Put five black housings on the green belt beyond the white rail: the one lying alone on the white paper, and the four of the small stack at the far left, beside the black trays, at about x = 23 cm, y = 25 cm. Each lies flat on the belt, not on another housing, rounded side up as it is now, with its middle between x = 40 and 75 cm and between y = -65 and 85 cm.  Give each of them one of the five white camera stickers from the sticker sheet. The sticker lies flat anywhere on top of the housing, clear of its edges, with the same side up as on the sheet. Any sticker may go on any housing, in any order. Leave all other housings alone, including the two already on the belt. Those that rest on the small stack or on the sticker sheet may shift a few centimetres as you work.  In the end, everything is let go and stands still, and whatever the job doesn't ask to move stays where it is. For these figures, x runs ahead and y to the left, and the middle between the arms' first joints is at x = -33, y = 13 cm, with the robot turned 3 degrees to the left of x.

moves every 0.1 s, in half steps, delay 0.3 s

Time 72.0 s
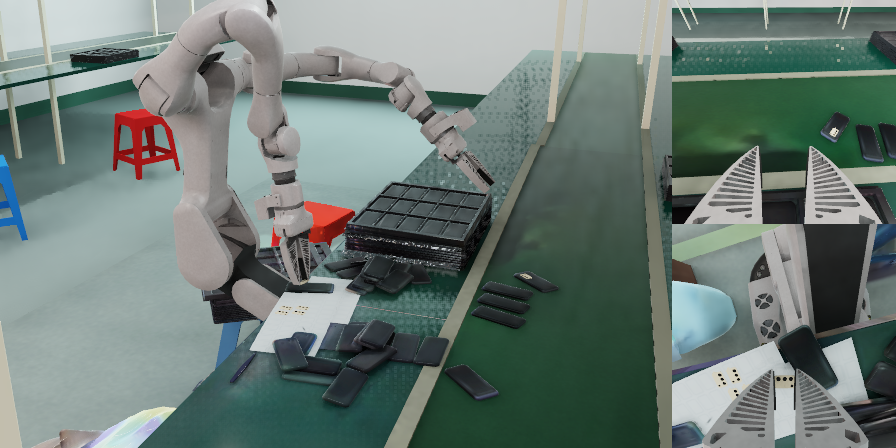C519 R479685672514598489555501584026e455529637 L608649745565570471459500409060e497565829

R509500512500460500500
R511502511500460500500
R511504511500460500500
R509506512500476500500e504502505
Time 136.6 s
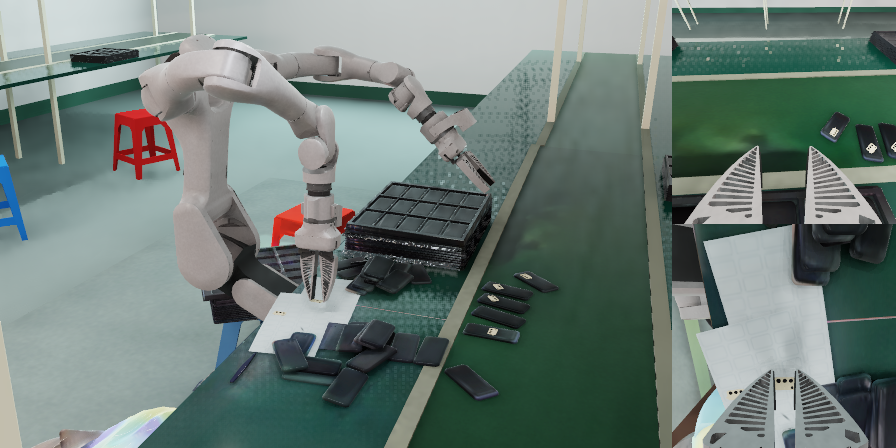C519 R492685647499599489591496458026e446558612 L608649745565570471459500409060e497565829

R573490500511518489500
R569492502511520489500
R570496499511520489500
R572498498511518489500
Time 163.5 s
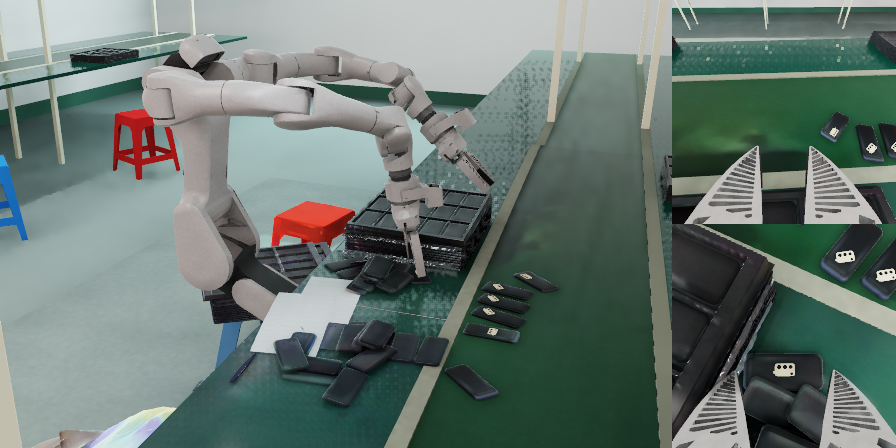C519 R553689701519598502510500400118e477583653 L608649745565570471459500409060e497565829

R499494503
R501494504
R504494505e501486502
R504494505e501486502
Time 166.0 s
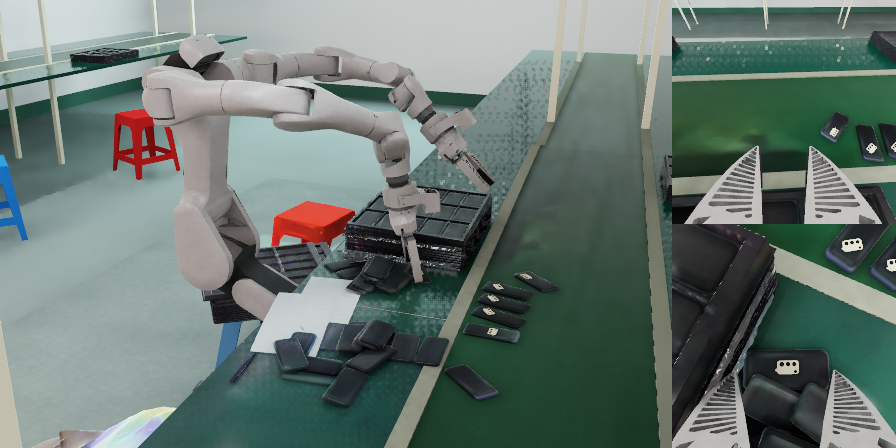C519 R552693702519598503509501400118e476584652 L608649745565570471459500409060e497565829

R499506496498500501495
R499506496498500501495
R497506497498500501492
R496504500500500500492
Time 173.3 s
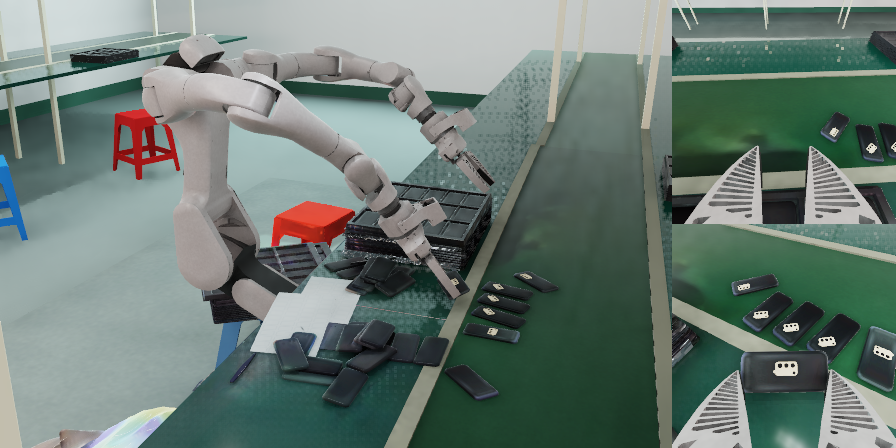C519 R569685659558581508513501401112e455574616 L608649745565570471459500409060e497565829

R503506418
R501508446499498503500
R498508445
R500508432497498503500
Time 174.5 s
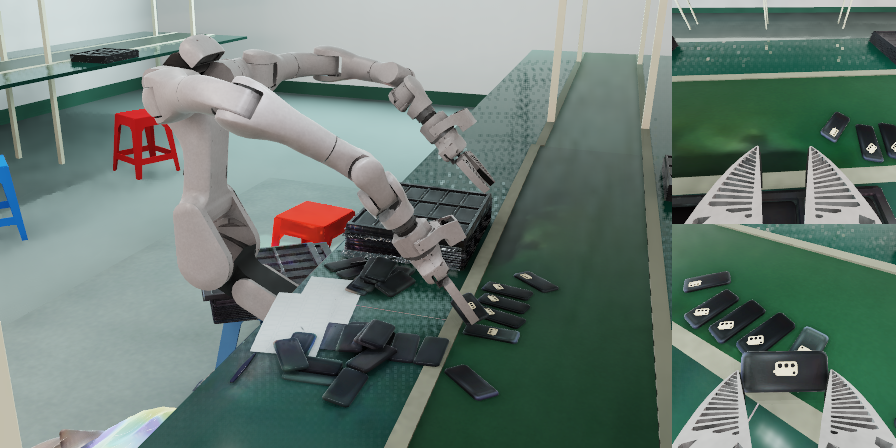C519 R573683626556582510517501401111e450576612 L608649745565570471459500409060e497565829

R490520418497498503500
R493516447
R490518450497498503500
R485524437
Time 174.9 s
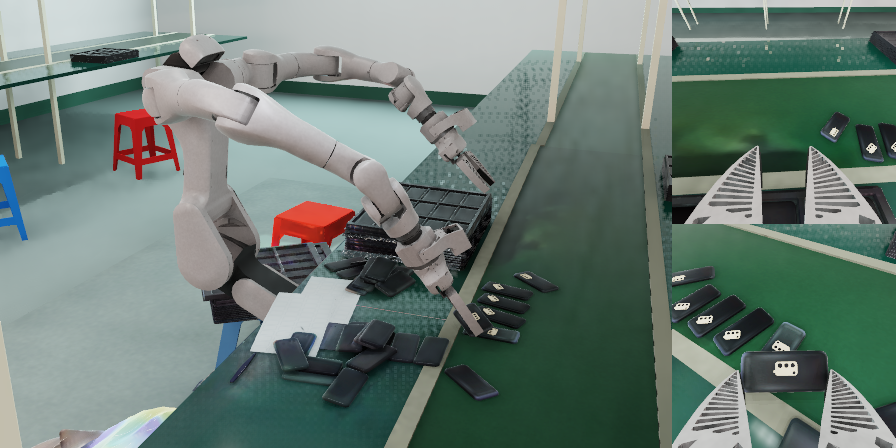C519 R572685612554583511518501402111e450580613 L608649745565570471459500409060e497565829

R483524434497498503500
R493528453
R502532465
R504538482
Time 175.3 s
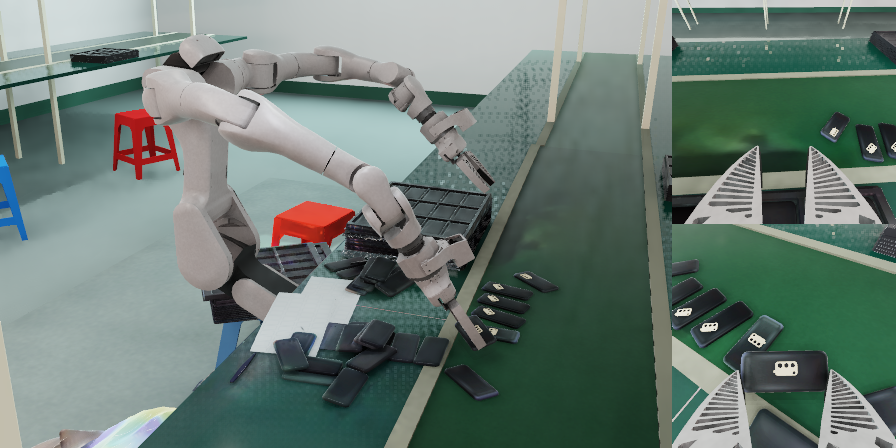C519 R571687604553584511519501402111e451583614 L608649745565570471459500409060e497565829

R507538495e523554534
R503530501e516540526
R486532497
R488520496500498504514
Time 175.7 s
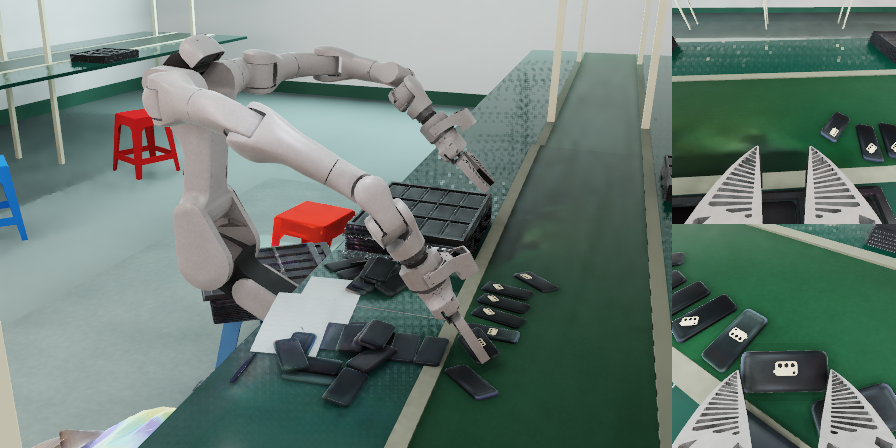C519 R574690598554584511520500402111e454590618 L608649745565570471459500409060e497565829

R493512498499498503509e505506509
R492512495497498503506
R495508498
R497504499
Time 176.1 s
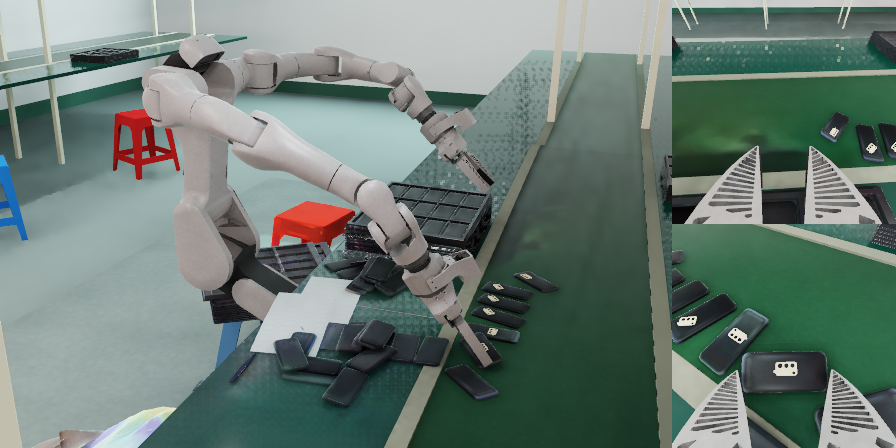C519 R573693598553584511520501402115e456594620 L608649745565570471459500409060e497565829

R496506500
R495494498
R496480495
R498462494
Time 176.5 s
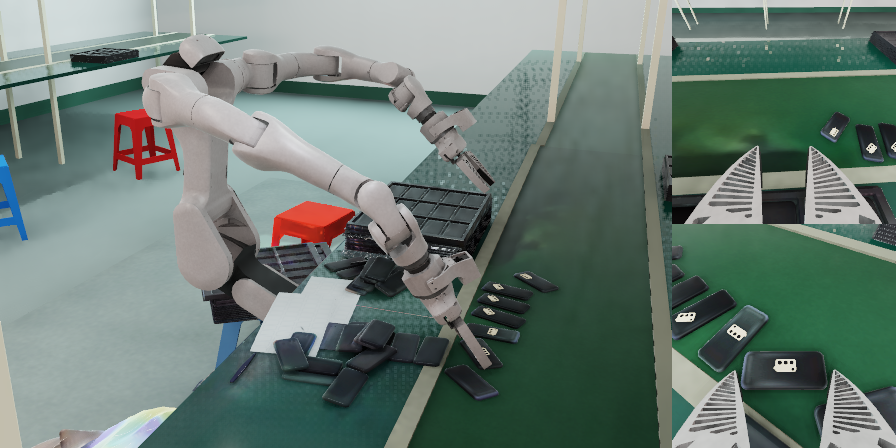C519 R573693598552585511520500402118e456594621 L608649745565570471459500409060e497565829

R502452493
R481434490
R461420487
R473438485
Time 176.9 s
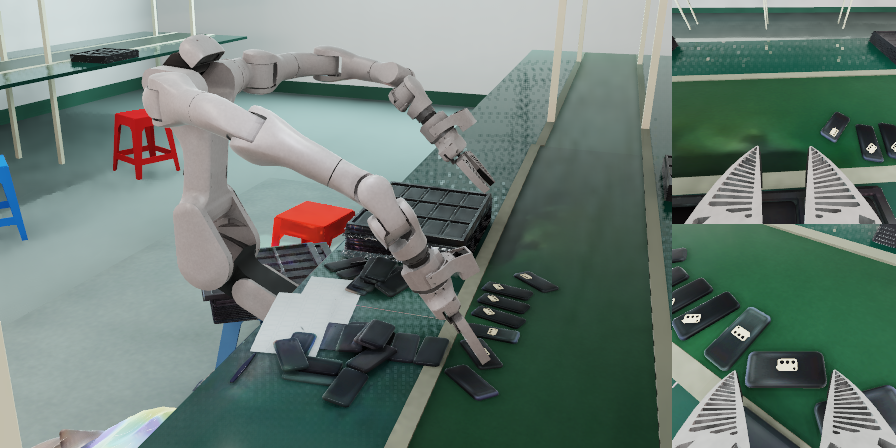C519 R572688599551585511521501402118e453588617 L608649745565570471459500409060e497565829

R494468489
R498494494
R499498496
R500498496
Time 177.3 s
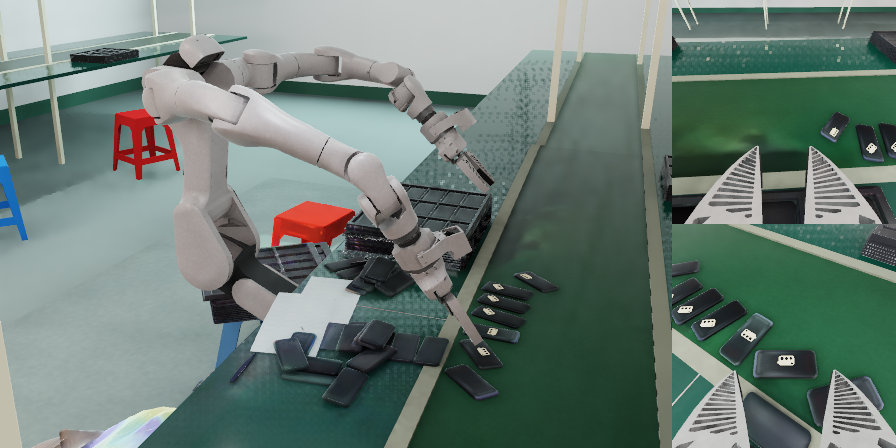C519 R567679598552585511521501402118e448579611 L608649745565570471459500409060e497565829

R500498496
hold
hold
hold
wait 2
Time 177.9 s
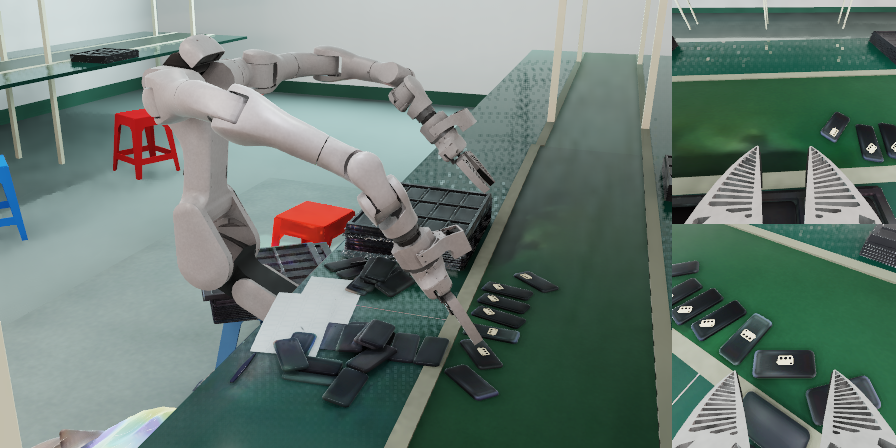C519 R567679597552585511520500402118e448579611 L608649745565570471459500409060e497565829

hold
hold
hold
hold
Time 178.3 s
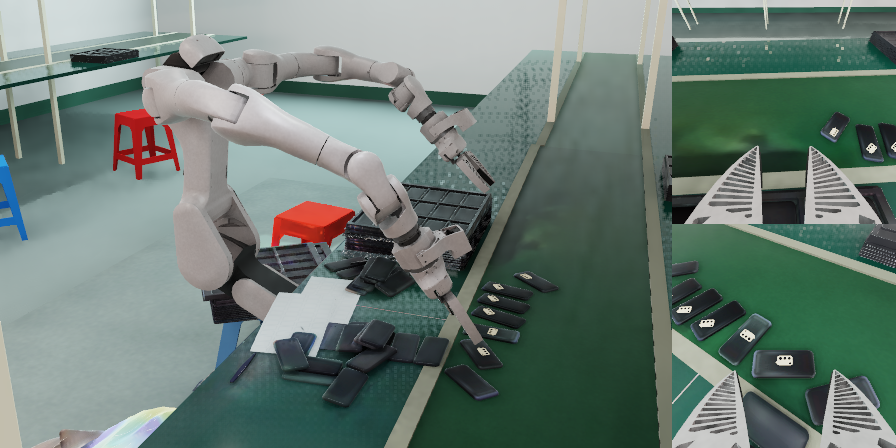C519 R567679597552585511520500402118e448579611 L608649745565570471459500409060e497565829

hold
hold
hold
hold
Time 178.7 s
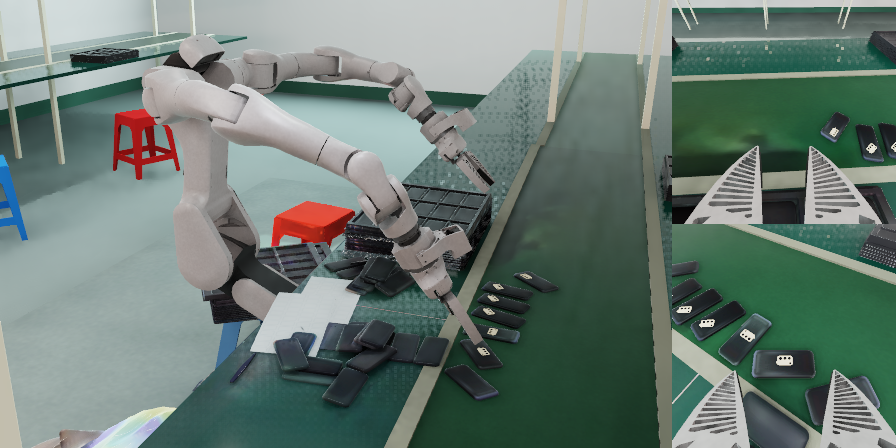C519 R567679597552585511520500402118e448579611 L608649745565570471459500409060e497565829

hold
hold
hold
hold
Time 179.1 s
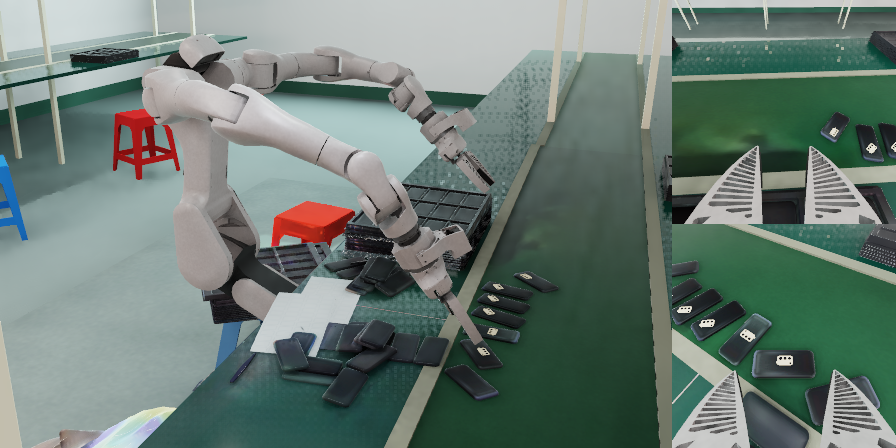C519 R567679597552585511520500402118e448579611 L608649745565570471459500409060e497565829

done
